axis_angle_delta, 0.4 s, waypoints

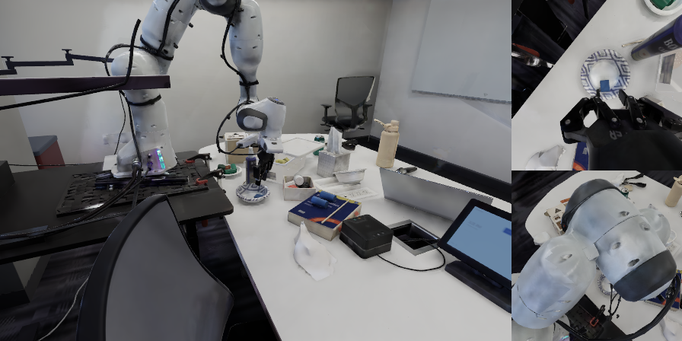R 396 -65 95, -10 17 -98, 81 59 2, 49. Camera -42 -1002 580, 37 84 -39, 92 -40 0

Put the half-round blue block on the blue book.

position: -0.7 1.3 -6.9; rotation: -0.14 -0.06 0.99 4.9; gripper: 4.8
